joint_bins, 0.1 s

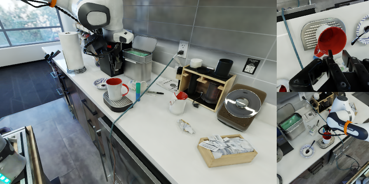R joints -16 -2 13 -115 12 117 2, 563 9 224, 6 18 -98, 19 96 19, 28. Camera 241 -588 511, 53 66 -54, 78 -62 1

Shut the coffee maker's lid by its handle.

129 129 128 132 134 127 129 79
